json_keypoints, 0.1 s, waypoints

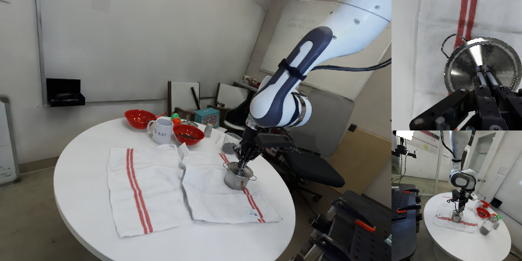R 498 -128 88, -2 0 -100, 41 91 -1, 2. Camera 256 511 473, 56 -72 -41, -69 -68 25
{"arm": {"points": [500.4, -127.5, 207.7, 493.8, -138.1, 87.8, 503.0, -117.8, 87.6]}}

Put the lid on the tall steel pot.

{"arm": {"points": [499.8, -129.0, 206.4, 495.2, -138.2, 86.4, 503.6, -119.8, 86.4]}}
